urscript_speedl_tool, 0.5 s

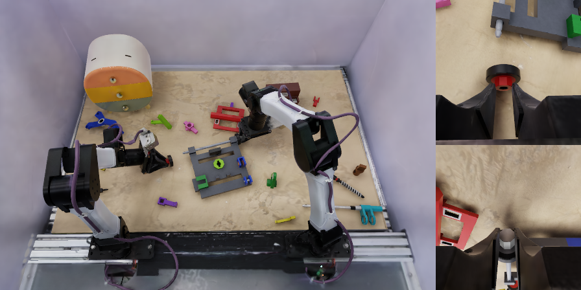R 102 932 552, 0 100 7, 28 7 -96, 18. L -188 932 453, 87 39 29, 37 -15 -92, 21. Camera 966, 0 87 49, 100 0 0

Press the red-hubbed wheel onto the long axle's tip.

speedl(in_tool([0.000, 0.000, 0.000, 0.00, 0.00, 0.00]), a=5) # right
rq_move(255) # right
speedl(in_tool([-0.014, -0.004, 0.028, 0.00, 0.10, 0.13]), a=5) # left
rq_move(255) # left
